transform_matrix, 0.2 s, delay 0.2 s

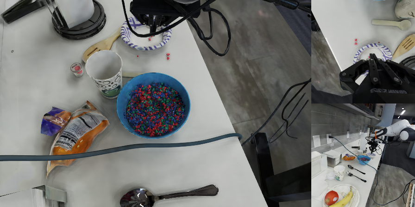R 687 -293 79, 10 -3 -99, 99 8 10, 5. Camera 655 169 539, 2 -46 -89, -100 -6 1
matrix: -0.081 0.991 0.102 0.687 0.996 0.085 -0.029 -0.293 -0.037 0.100 -0.994 0.079; gripper: 0.005

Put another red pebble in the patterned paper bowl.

matrix: -0.216 0.968 0.128 0.713 0.973 0.225 -0.057 -0.327 -0.084 0.113 -0.990 0.032; gripper: 0.000
